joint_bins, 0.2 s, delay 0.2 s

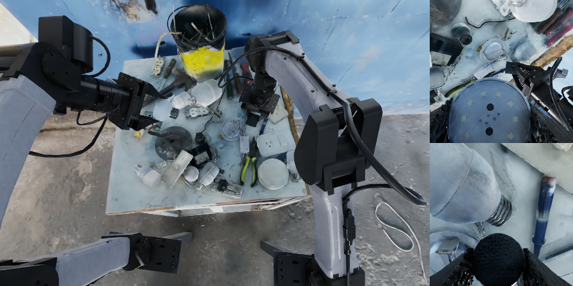R joints 21 140 127 -81 -4 40, 423 -57 56, -10 5 -99, -34 -94 -1, 38. L joints 8 86 82 -68 33 -62, 327 185 228, 33 -50 -80, 81 -29 52, 53. Camera 96 9 613, 37 8 -92, 10 -99 -5

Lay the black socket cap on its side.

127 133 133 127 127 128 98 128 128 128 128 128 128 116
